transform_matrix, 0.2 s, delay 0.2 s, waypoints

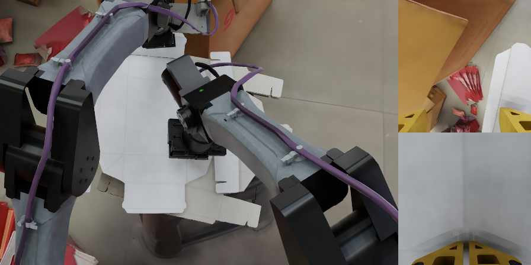R 326 51 14, -2 21 -98, 13 -97 -21, 0. L 585 134 64, 54 5 -84, -83 -14 -54, 50. Camera 118 7 700, 34 4 -94, 10 -99 0
right matrix: 0.992 0.127 -0.022 0.326 0.129 -0.968 0.213 0.051 0.005 -0.214 -0.977 0.014; gripper: 0.000
left matrix: 0.143 -0.830 0.540 0.585 -0.989 -0.141 0.045 0.134 0.039 -0.540 -0.841 0.064; gripper: 0.050

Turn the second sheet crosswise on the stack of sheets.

right matrix: 0.993 0.118 -0.030 0.324 0.122 -0.973 0.196 0.047 -0.006 -0.199 -0.980 0.007
left matrix: 0.132 -0.851 0.508 0.583 -0.991 -0.113 0.069 0.140 -0.001 -0.513 -0.858 0.052
